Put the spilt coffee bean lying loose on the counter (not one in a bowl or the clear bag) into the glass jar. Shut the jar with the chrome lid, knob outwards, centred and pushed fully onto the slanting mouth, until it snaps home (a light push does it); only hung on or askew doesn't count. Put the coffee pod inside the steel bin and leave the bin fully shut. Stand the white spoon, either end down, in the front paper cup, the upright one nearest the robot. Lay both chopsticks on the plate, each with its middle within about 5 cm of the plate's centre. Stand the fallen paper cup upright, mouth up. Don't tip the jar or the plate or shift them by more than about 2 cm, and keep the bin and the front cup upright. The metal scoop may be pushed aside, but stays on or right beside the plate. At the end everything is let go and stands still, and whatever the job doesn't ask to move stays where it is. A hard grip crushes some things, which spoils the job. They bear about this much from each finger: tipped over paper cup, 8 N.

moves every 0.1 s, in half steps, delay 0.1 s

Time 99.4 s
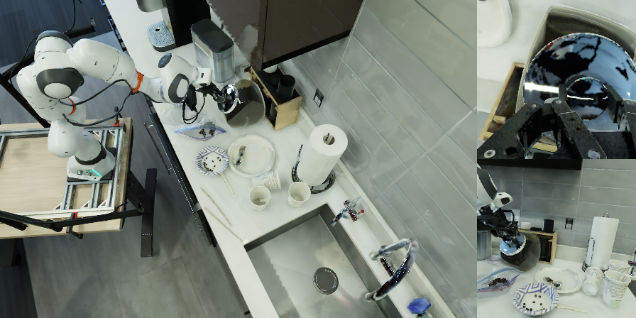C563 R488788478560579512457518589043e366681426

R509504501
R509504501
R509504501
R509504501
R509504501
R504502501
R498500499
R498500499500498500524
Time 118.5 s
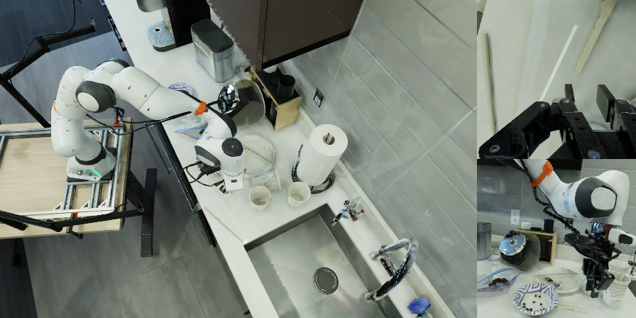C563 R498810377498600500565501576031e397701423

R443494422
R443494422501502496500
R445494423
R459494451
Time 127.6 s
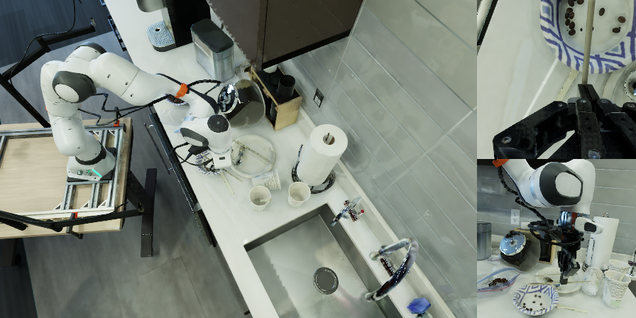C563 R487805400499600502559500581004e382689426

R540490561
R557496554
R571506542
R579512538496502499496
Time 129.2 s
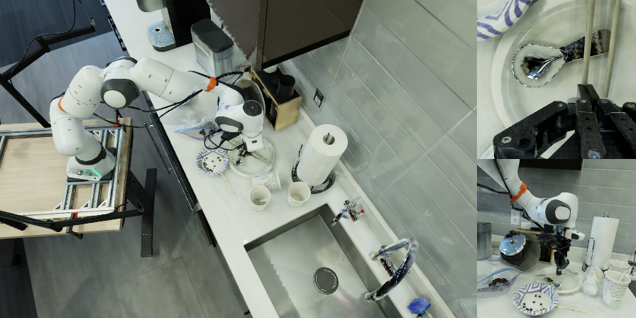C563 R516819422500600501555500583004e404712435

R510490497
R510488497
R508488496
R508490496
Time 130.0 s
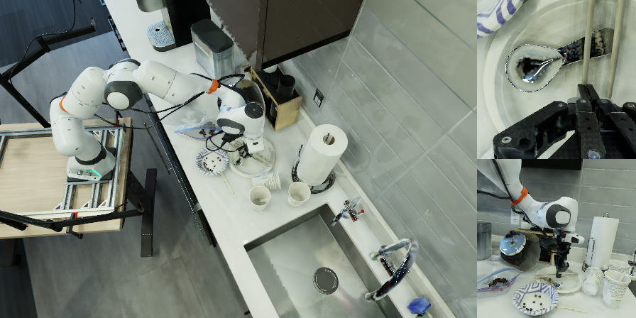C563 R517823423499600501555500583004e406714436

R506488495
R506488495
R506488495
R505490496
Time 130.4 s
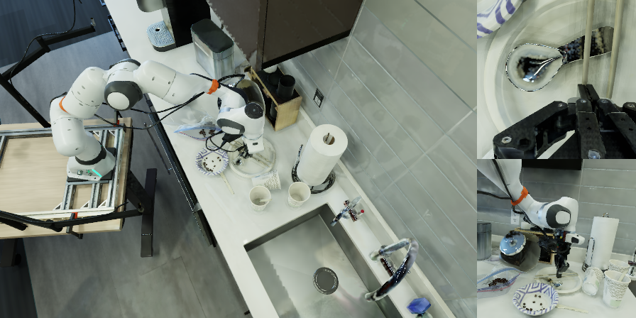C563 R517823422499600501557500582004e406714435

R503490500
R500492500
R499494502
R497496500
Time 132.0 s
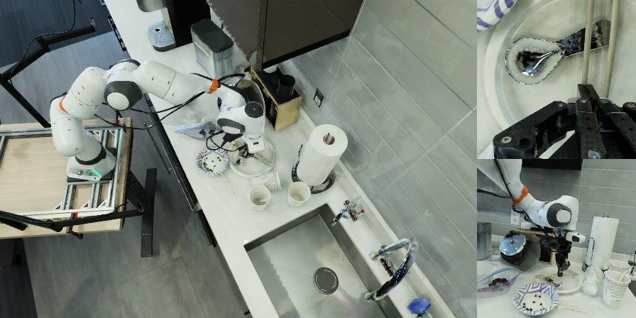C563 R518821422500600500557499582004e406714435

R496500502
hold
hold
hold
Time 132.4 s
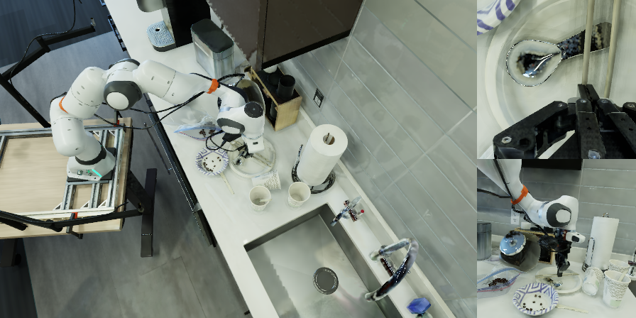C563 R518821422500600500557500582004e406714435

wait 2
R501500498500500500514
R501500498500500500514
R501500498500500500513
hold
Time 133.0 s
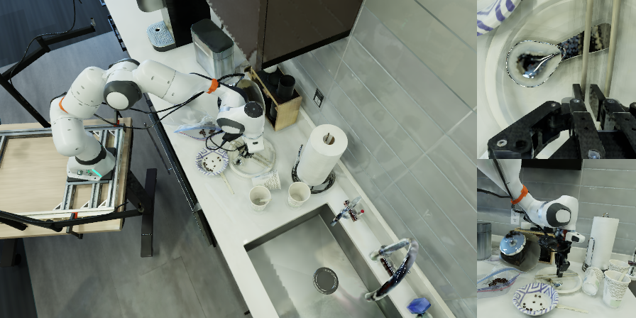C563 R518821422500600500557500582016e405714435

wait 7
R498472499
R498446499
R499430492500516500500
R499424487501530498500
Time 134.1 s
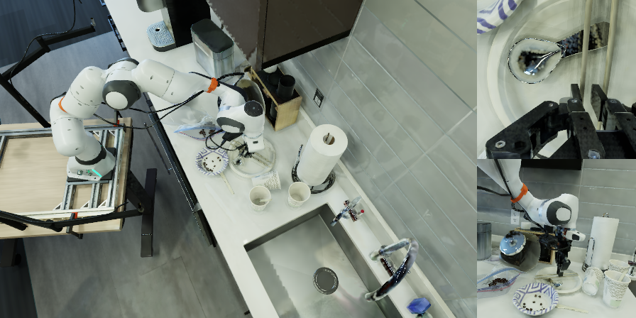C563 R518818422501600500557499582018e405713435

R504444481501544498500
R507468480501550498500
R509490481502554497500
R512500484502554497500
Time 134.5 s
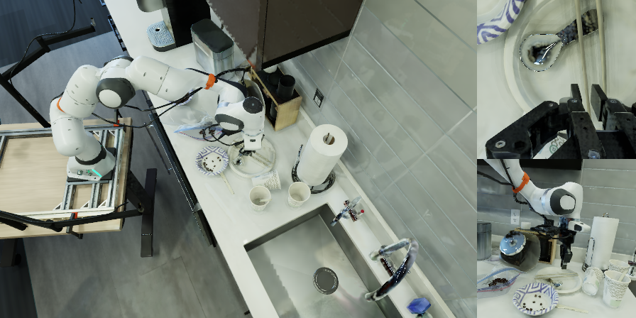C563 R519809418502600500573498568018e403709434

R515504486504556495500
R519506487505556494500
R519508487505556494540
R523510485505556494540
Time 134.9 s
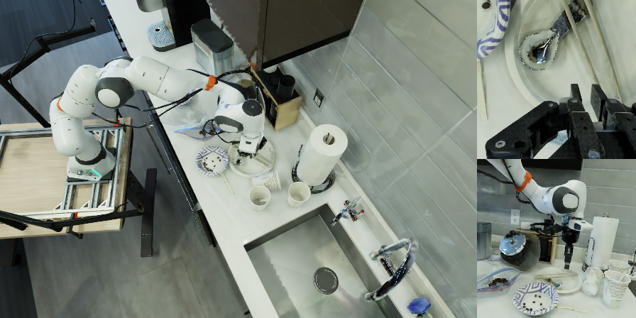C563 R519808414504600500589497546020e402709434

R526510484503558492540
R529508484503558492540
R531508485501556491538
R532506484501556491529
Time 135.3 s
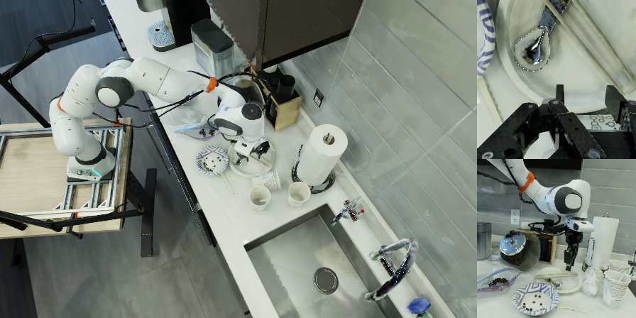C563 R520808410505600500598495518052e403709434

R533506485501556491520
R533506485503556490511
R536506484503556490500
R536506484503556490500
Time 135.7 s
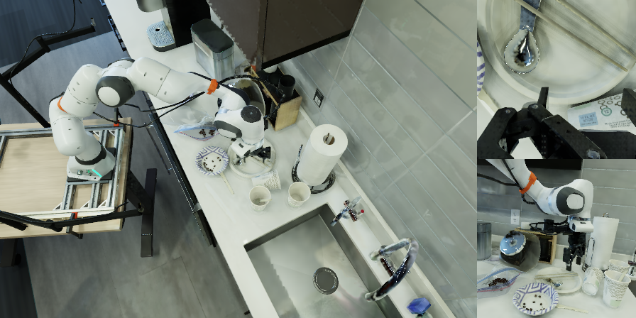C563 R521807406507600499600493494077e403710434

R536506484501556491500
R538504485501556491500
R539504484501556491500
R538504485501556491500
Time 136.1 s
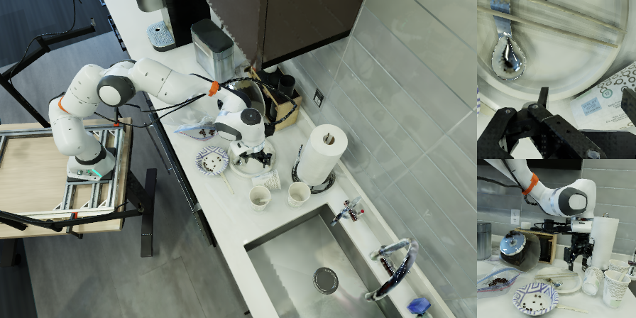C563 R523807402509600498593491466077e404711435

R538504485501556491500
R538504485501556491500
R537504487501554491500
R537504487501554491500
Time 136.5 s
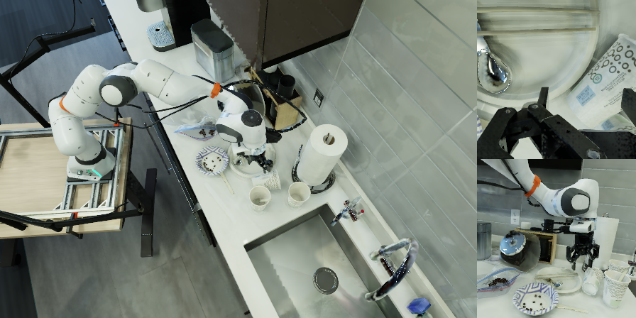C563 R525807397511599495577488437077e406714435

R535504489501554491500
R534504488501554491500
R533504489503554492500
R533504492502552494500
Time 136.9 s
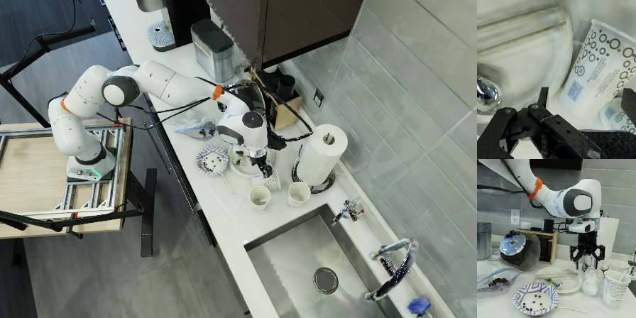C563 R527806393512599492556486418077e407716436

R528504498504538495500
R529506501504534495500
R529506501504534495500
R527504500504534495500
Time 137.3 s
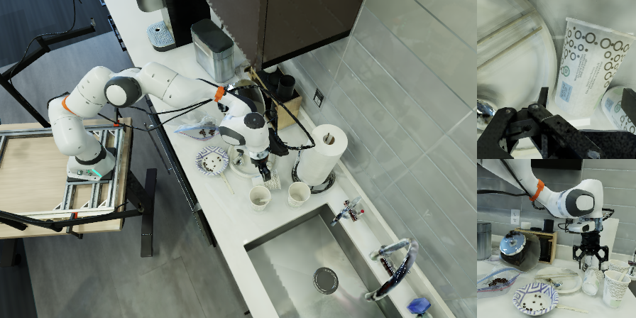C563 R528806390512599489537485408077e408719436

R528504498504534495500
R528504498504534495500
R526506504502524497500
R526508509502512497500
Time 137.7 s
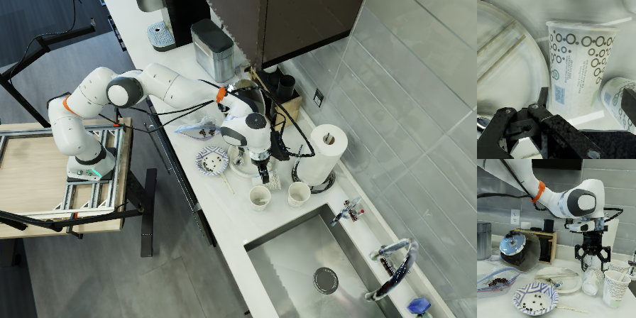C563 R529805388512598488521485403077e409720436

R523508512
R522508514
R521508513
R521506513
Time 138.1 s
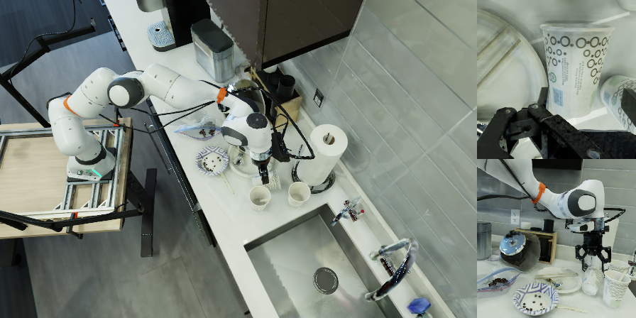C563 R530806387512598486515485402077e410721436

R519506511
R512504507
R508502503
hold
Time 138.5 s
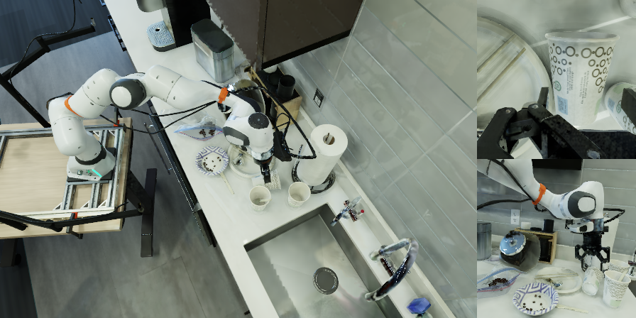C563 R532806389513598488515486402077e411724436

hold
hold
hold
hold
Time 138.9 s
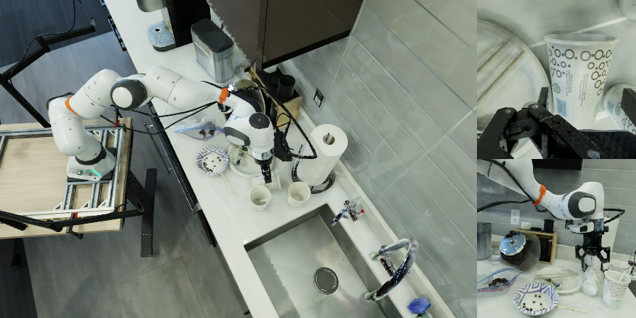C563 R533807389513598488515486402077e411724436

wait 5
R507516500
R520530500
R530546497
R536554494
R533546492
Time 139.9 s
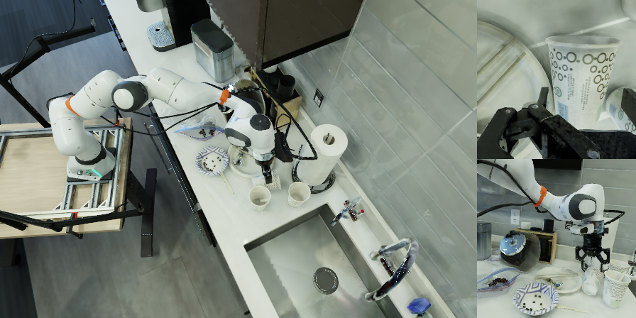C563 R534809389513599488516487402077e412726435

R528544493
R524540495
R520530500
R517528500
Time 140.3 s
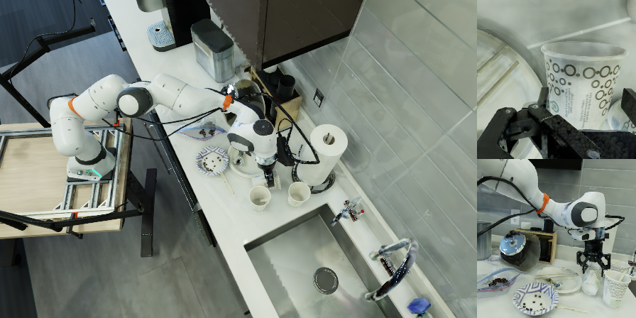C563 R536815388512599488517486402077e415731433

R517526500
R516520499
R516522499
R515524496
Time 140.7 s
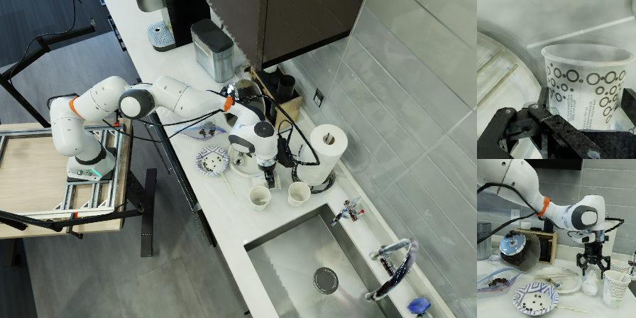C563 R536817388512599488517486402077e415733432

R515526496
R517528497e510534497
R517524497e510532497
R515518496
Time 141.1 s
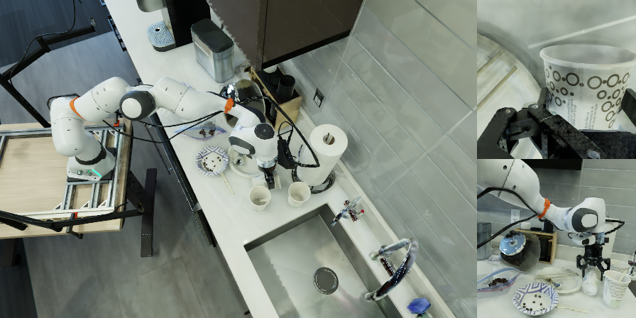C563 R537820388512599490516488402077e416735431

R511514495
R510510497
R508510496
R508510496
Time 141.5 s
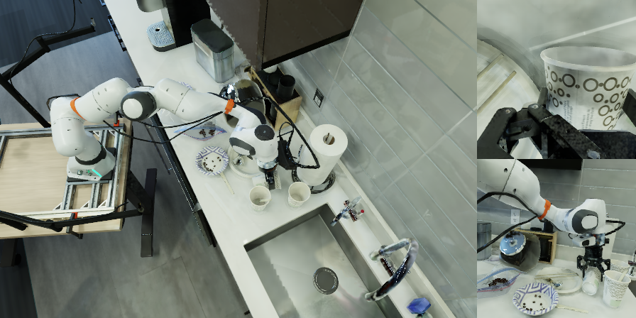C563 R537820388512599490516488402077e416736431

R508510496
R505510496
R502510497
R501508498
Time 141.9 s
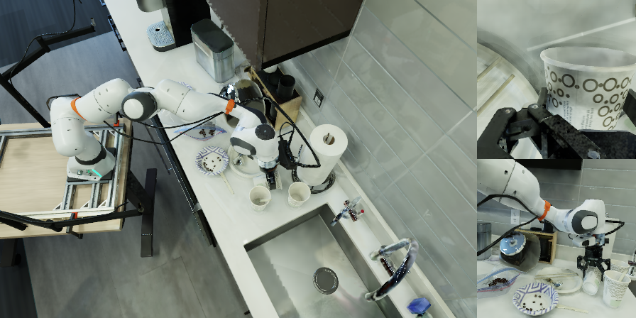C563 R538821388513599489516486402077e416737431

R500508497
R498508499
R498508499
R498508499
R498508499
R498506499
R498506499
R498506499
R498506499
R500512497
R500516497
R500516497
R500516497
R500516497
R500516497
R500516497
R500516497
R500516497
R500516497
R500516497
R500516497
R500516497
R500516497
R500516497
R499502502
R498488503
R497474508
R495460511
R494446515
R493436517
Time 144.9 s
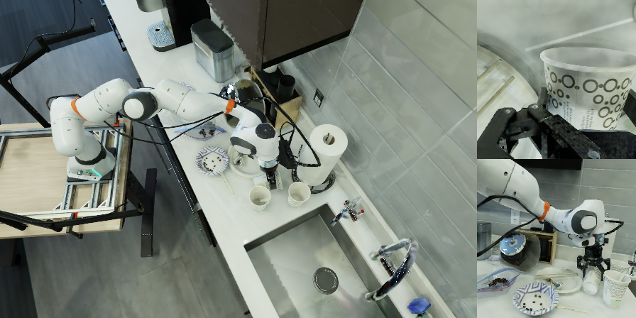C563 R539820388513598488516486402077e417738432

R490442517
R488450513
R487460511
R487468508
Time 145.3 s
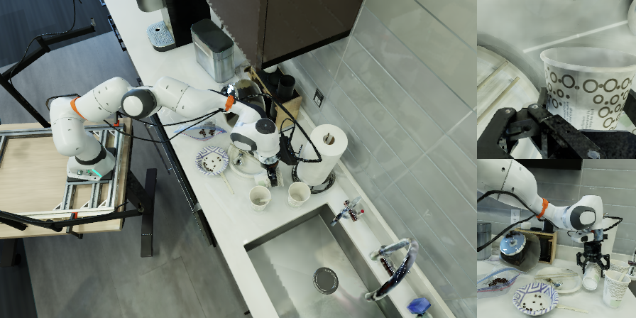C563 R540816389514598486516484403077e416736433

R487470508
R487470508
R487472508
R489478505
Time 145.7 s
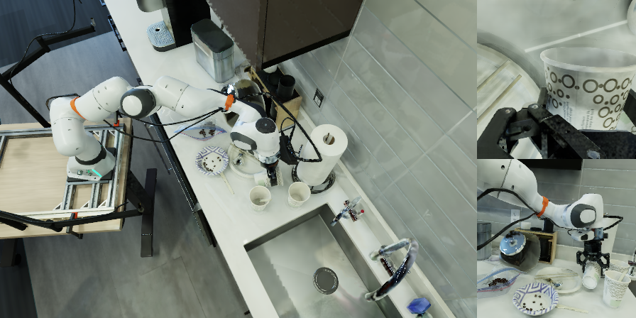C563 R539814389514598487516485402077e416735433

R489490502
R492502501
R493508502
R498510503
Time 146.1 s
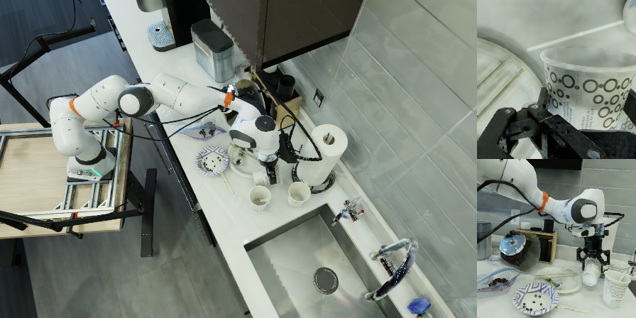C563 R538811389513598488516486402077e415733433

R502506501
R506500499
R508498496
R508496496
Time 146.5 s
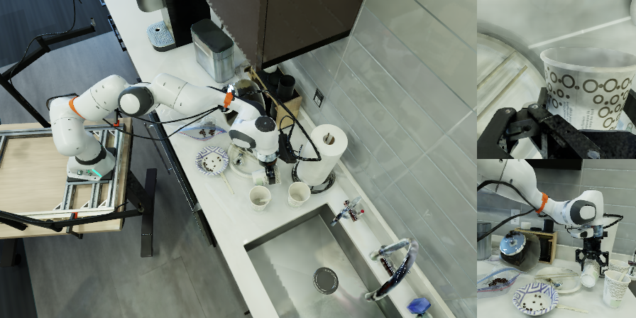C563 R537813390512599488516487402077e415733433

R506498495
R505498496
R502500497
hold
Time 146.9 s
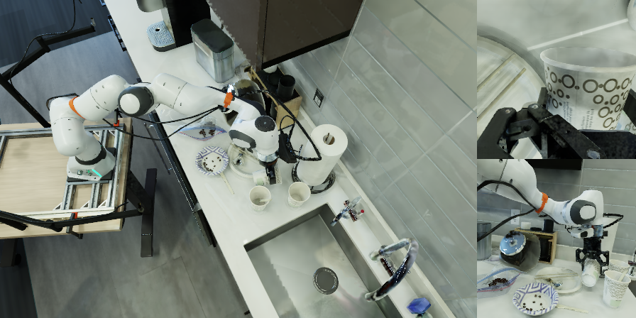C563 R538812390513598488516486402077e415733433

hold
R503492512505496494500
R506484526509492484500
R506472549516486472500
R503462571523482465500
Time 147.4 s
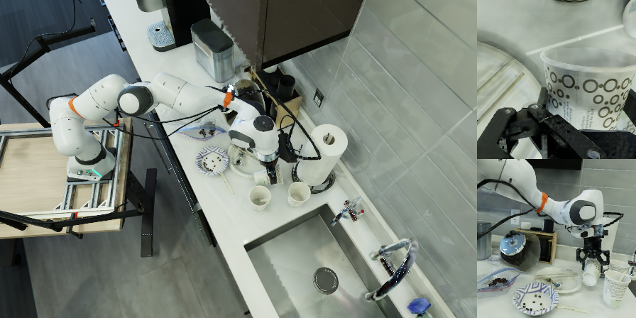C563 R540811390518598488516485402077e414731434

R498456585527480460500
R492454589528478458500
R494458587528478458500
R496462584528478458500
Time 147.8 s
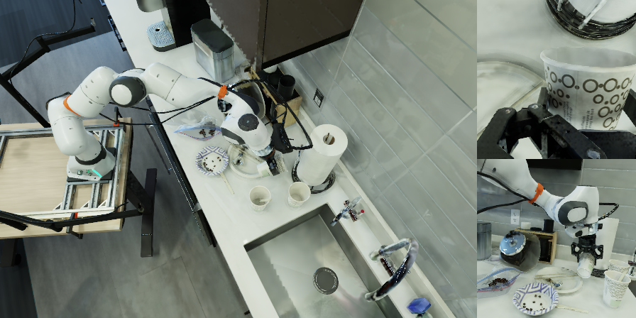C563 R543805401538593500523491403077e409721439

R504468580526478457500
R513472574525478456500
R524480569523480458500
R532486561523480458500
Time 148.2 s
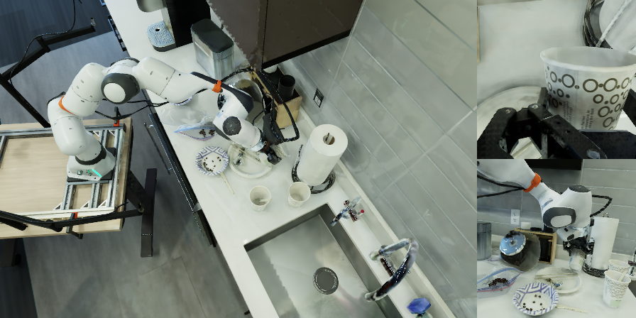C563 R546802415555581517532498405077e404714439

R543490553522482459500
R549494548521482458500
R559494545519484457500
R566494546519486457500
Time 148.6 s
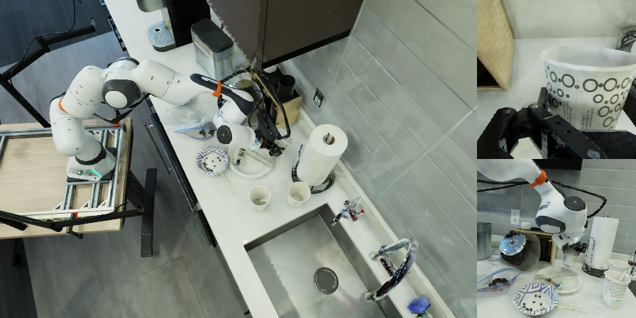C563 R550801428567567532542502409077e405713435

R573498543519486457500
R576506545519486457500
R577514544519484457500
R576518538517486460500
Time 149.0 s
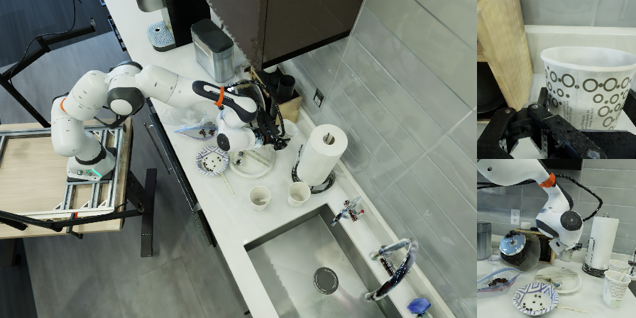C563 R557799438575549544549502413077e408717432

R563518519512490469500
R555526510509494474500
R546530504507496480500
R539530501505498484500
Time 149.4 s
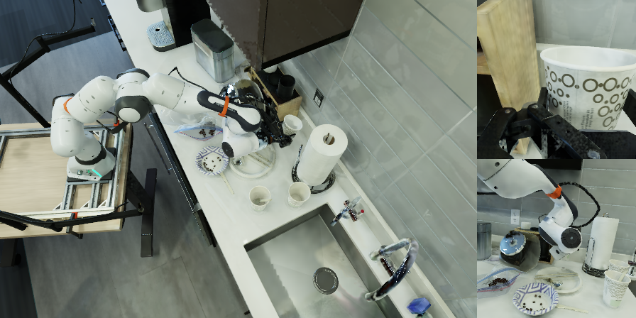C563 R563801445578536551555501416077e412724430

R534534498505500486500
R530532492504500488500
R527530490503500490500
R525530486503500490500
